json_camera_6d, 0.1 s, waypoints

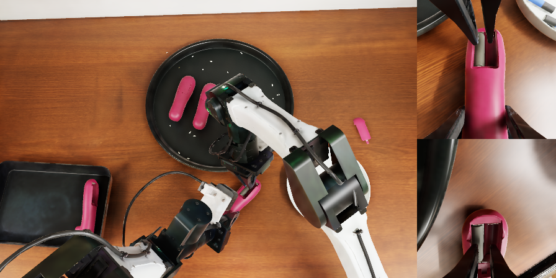R 89 96 916, 15 74 65, 75 35 -56, 10. L 45 160 898, 61 -22 76, 75 47 -47, 30. Camera 925, -3 -37 -93
{"right": {"position": [0.089, 0.096, 0.916], "rotation": [0.643, -0.572, 0.509, 0.752, 0.346, -0.562], "gripper": 0.010}, "left": {"position": [0.045, 0.160, 0.898], "rotation": [0.249, -0.856, -0.454, 0.751, 0.466, -0.468], "gripper": 0.030}}

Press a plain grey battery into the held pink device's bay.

{"right": {"position": [0.088, 0.099, 0.922], "rotation": [0.644, -0.565, 0.517, 0.751, 0.339, -0.566], "gripper": 0.010}, "left": {"position": [0.043, 0.161, 0.901], "rotation": [0.269, -0.849, -0.455, 0.749, 0.481, -0.455], "gripper": 0.018}}
